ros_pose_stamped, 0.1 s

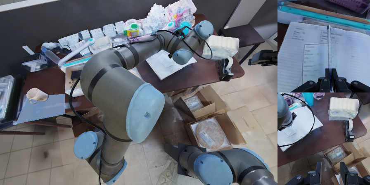R 374 -342 435, 50 0 -86, 1 -100 1, 38. L 647 -94 149, 37 30 -88, 75 -66 8, 7. Camera 81 -6 749, 38 14 -92, 17 -98 -8
right_pose: {position: {x: 0.3739, y: -0.3422, z: 0.4348}, orientation: {x: 0.965, y: 0.003, z: 0.261, w: 0.002}}
right_gripper: {position: 0.0376}
left_pose: {position: {x: 0.6473, y: -0.0940, z: 0.1487}, orientation: {x: -0.880, y: -0.407, z: -0.238, w: 0.063}}
left_gripper: {position: 0.0071}

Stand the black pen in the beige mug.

right_pose: {position: {x: 0.3740, y: -0.3421, z: 0.4347}, orientation: {x: 0.965, y: 0.004, z: 0.260, w: 0.002}}
right_gripper: {position: 0.0379}
left_pose: {position: {x: 0.6282, y: -0.0471, z: 0.1837}, orientation: {x: -0.845, y: -0.481, z: -0.232, w: 0.023}}
left_gripper: {position: 0.0000}
